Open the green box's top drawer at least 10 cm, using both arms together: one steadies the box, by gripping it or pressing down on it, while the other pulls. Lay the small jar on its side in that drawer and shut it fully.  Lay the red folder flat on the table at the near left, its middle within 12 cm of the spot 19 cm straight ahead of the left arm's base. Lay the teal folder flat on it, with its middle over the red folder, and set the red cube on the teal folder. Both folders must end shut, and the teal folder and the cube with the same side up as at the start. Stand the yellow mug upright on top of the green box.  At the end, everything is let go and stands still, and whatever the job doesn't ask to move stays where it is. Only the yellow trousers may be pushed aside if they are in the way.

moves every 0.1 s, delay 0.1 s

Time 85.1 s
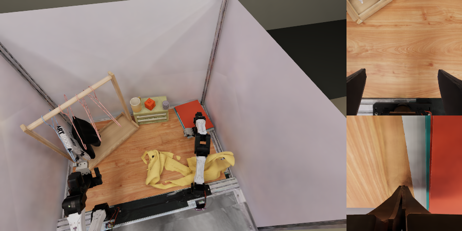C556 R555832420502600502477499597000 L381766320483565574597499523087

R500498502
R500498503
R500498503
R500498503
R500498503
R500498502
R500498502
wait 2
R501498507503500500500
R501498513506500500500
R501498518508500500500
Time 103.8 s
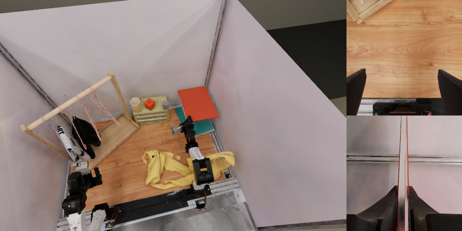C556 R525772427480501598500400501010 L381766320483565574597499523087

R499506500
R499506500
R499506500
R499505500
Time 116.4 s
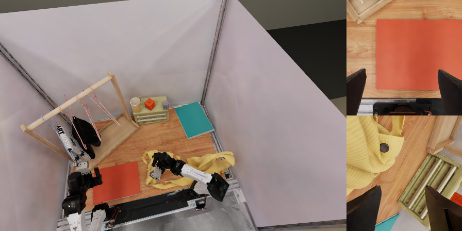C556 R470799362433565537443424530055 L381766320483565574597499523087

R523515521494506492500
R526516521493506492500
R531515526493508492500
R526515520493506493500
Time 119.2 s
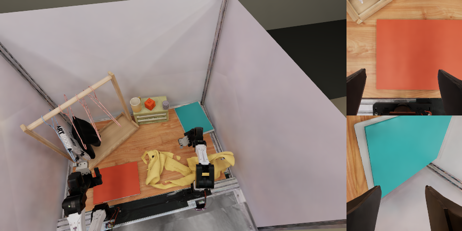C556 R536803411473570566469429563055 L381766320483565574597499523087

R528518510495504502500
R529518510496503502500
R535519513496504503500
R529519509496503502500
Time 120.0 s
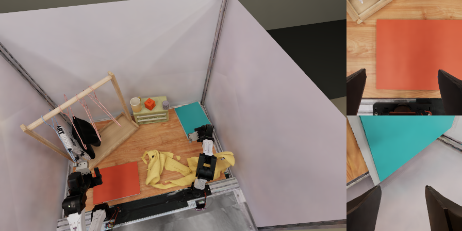C556 R558807420482569570478428565055 L381766320483565574597499523087

R529522506497502503500
R528521508498502504500
R533523511498502504500
R527522507497502504500
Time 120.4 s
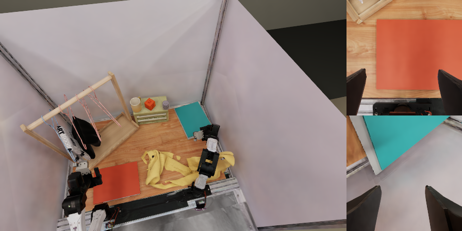C556 R569810424486567572481426565055 L381766320483565574597499523087

R522527504498501504500
R514529503499499505500
R511532504499499505500
R507531501498499505500
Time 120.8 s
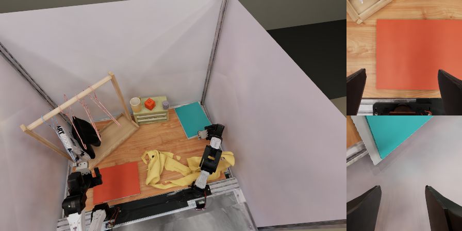C556 R578815427488565575484424563055 L381766320483565574597499523087

R505529499498499504500
R501526498499498504500
R499530496498498505500
R498534492496498505500
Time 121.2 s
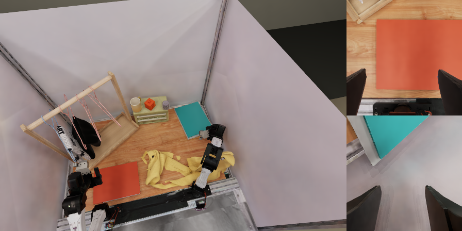C556 R581816429489562578484422560055 L381766320483565574597499523087

R497536490495498506500
R496535490495498506500
R496535490495498506500
R496535490495499506500
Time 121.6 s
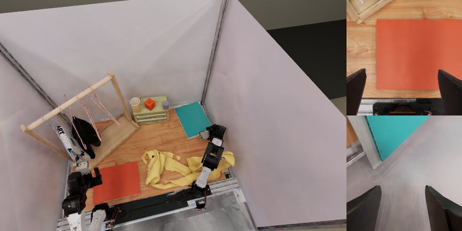C556 R582819430488560579484420558055 L381766320483565574597499523087

R495532489494499505500
R495529488493499505500
R494527488493499506500
R494527488493499506500
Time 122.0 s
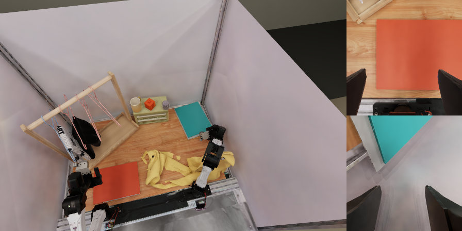C556 R582821431488559580484419557055 L381766320483565574597499523087

R494527488493499506500
R494528487492499506500
R495526488492499506500
R496518490494499504500
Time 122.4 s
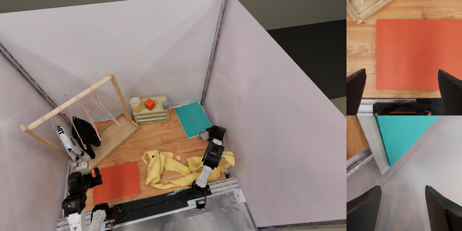C556 R582824429486560579485420558055 L381766320483565574597499523087

R497510494496499503500
R497504496
R498501499
hold
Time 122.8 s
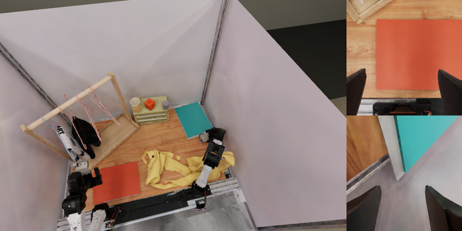C556 R581827427484563576488422562055 L381766320483565574597499523087

hold
R501498501
R501498501
R501498502
R501498501
R501498501
R501498501
R501498501
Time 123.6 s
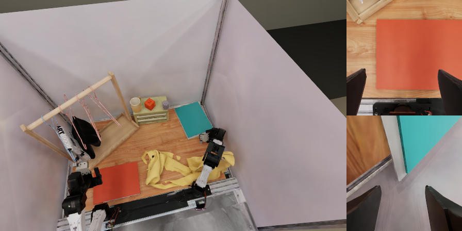C556 R580828427483564575487423562055 L381766320483565574597499523087

R501506505
R501515508
R499516516
R498512523
R498500531503501498500
R493500534
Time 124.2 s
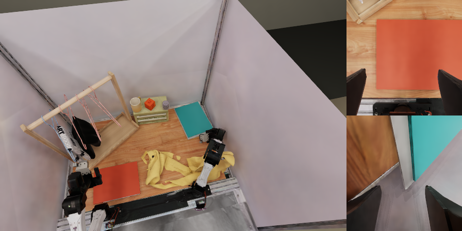C556 R581833431483563576487423562055 L381766320483565574597499523087

R491500535
R491500534
R494497529501503501500
R494494524502504502500
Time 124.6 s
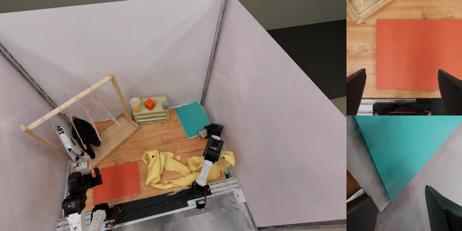C556 R579832441482562577485421560055 L381766320483565574597499523087

R495482518507503503490
R495469515513503503490
R493460517519502504487
R490453519524501504494
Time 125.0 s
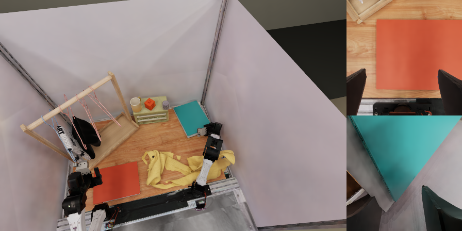C556 R578831444483558579490419558045 L381766320483565574597499523087

R484448524529500505484
R481442530533500505487
R482444530530498503462
R483452525524497501471
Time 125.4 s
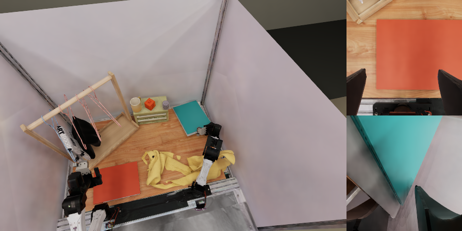C556 R577826446483546587495411545024 L381766320483565574597499523087

R487468516516498500482
R486483511508499501490
R484491507504500502492
R486493505503500502493
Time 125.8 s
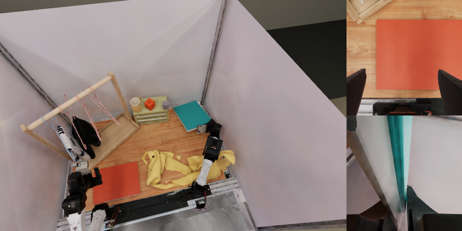C556 R577817449481532593493405531008 L381766320483565574597499523087

R487497504502500501494
R487497504
R487497504
R486483500504502502494
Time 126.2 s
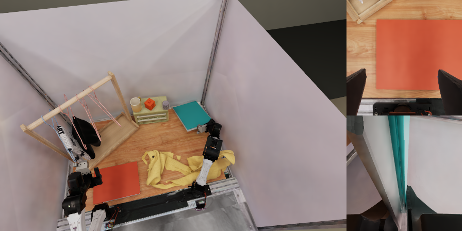C556 R577817450481531593494405530008 L381766320483565574597499523087

R486469495507503502494
R486453491509504503494
R489438488512504503494
R495425486514505503494
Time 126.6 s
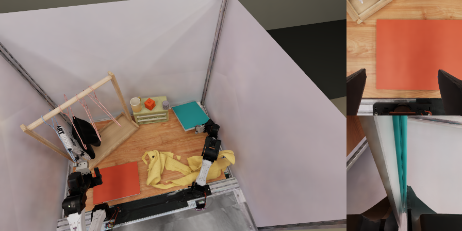C556 R572815447482529594495404529007 L381766320483565574597499523087

R499415486517506503494
R502424492517505502494
R500419492518505501494
R499418489519505502494
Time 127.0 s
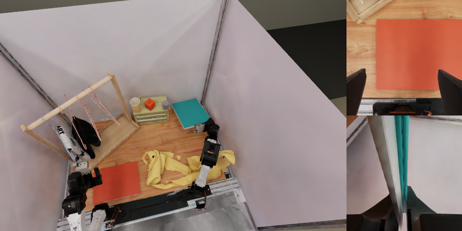C556 R571802443484523596498403523007 L381766320483565574597499523087

R497413485519505502494
R498422488518504501494
R498417488519504501494
R500437491515504501494
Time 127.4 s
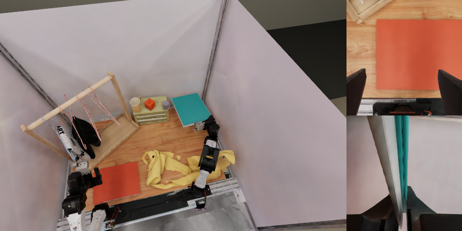C556 R569785440486513598499401513007 L381766320483565574597499523087

R501452493512504501494
R502463495510503501494
R503469496509503501494
R503469496509503501494
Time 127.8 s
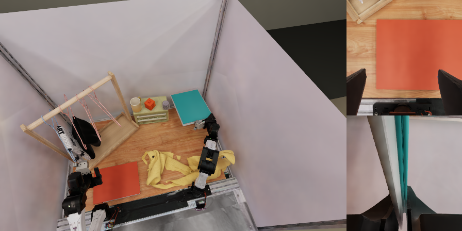C556 R569781439486511599500401511007 L381766320483565574597499523087

R503468496510503501494
R502468497510503500494
R501471498509502499494
R501478499507501499494
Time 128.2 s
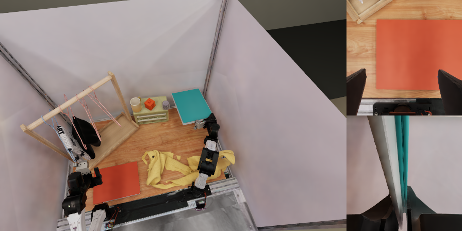C556 R569778438489507599502400507007 L381766320483565574597499523087

R500489500504500499494
R500497501
hold
R500503501
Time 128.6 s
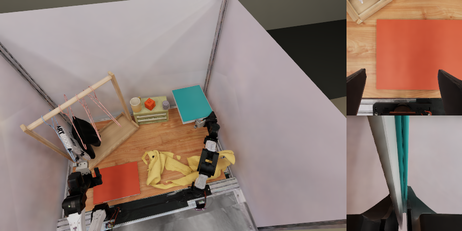C556 R569773438489502599501400502007 L381766320483565574597499523087

R500503501
R501503501
R500503501
R501503501
R501503501
R500502501
R500502501
R490483496502497500494
R480464491504494501494
R466462485504487501494
R456461481505482501494
R459473483504482502494
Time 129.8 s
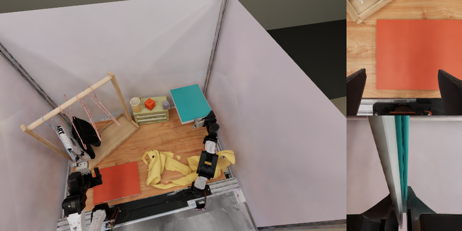C556 R565766436485499599500400499007 L381766320483565574597499523087

R457492483499479502494
R455507483496478503494
R460511484495480502494
R456508481496479502494
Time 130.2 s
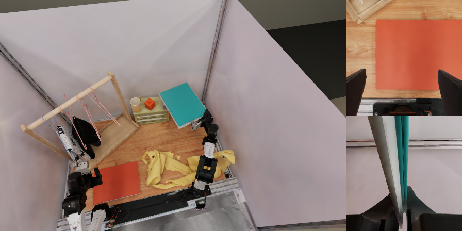C556 R552760431465495593501400495007 L381766320483565574597499523087

R454504479496477502494
R459504480496480502494
R457504479496478502494
R454507479495478502494
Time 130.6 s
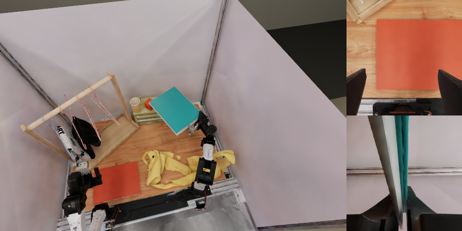C556 R542758427449494586501400494007 L381766320483565574597499523087

R460510481494480502494
R458512478494480502494
R458513476494480502494
R460515476494481502494
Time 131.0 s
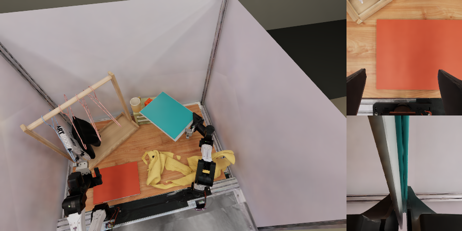C556 R530758423434494575502400494007 L381766320483565574597499523087

R458517474494481501494
R458519473494482501494
R458521472493482501494
R458522471493483500494
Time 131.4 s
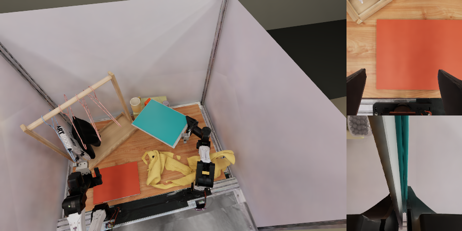C556 R517759416421495561502400494007 L381766320483565574597499523087

R460523471493484500494
R461525471492484499494
R471523477493488499494
R471524478493488499494
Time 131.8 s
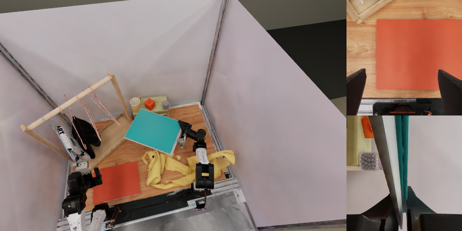C556 R503762407411496545502400495007 L381766320483565574597499523087

R470526477493489499494
R464528474493487498494
R471525478493489498494
R472524478493490498494
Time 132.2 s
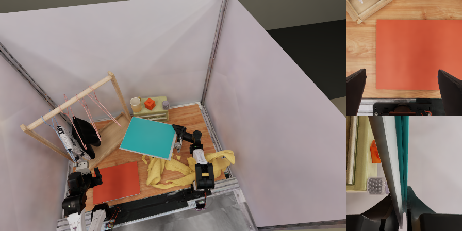C556 R494766401407497536502400497007 L381766320483565574597499523087

R472526479493491497494
R466530475493490497494
R473528480493492497494
R474531483492495496494
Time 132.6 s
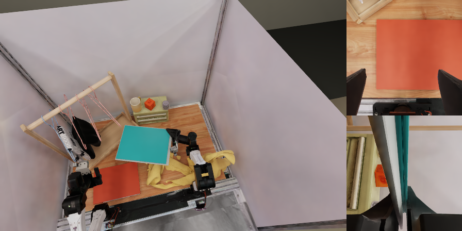C556 R484768394403498524501400497007 L381766320483565574597499523087

R474532485493497496494
R467536483492497495494
R475535487492498495494
R475536489492499494494
